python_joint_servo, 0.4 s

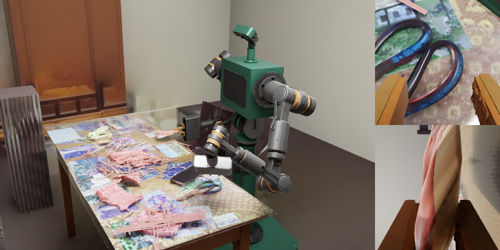R joints 52 -120 86 105 -58 23 -63, 302 -293 38, 99 13 -4, -4 -1 -100, 12. L joints -114 -63 97 -107 -90 121 70, 351 378 100, -35 -63 -70, -87 49 0, 27. Camera 942 1679 832, -32 -88 -34, -94 34 0
right.servo_j([0.907, -2.095, 1.497, 1.830, -1.009, 0.410, -1.102])
right.gripper.move(0.012)
left.servo_j([-1.989, -1.105, 1.699, -1.871, -1.569, 2.119, 1.215])
left.gripper.move(0.027)

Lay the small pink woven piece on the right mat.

right.servo_j([0.977, -1.974, 1.253, 1.960, -1.036, 0.049, -1.062])
right.gripper.move(0.006)
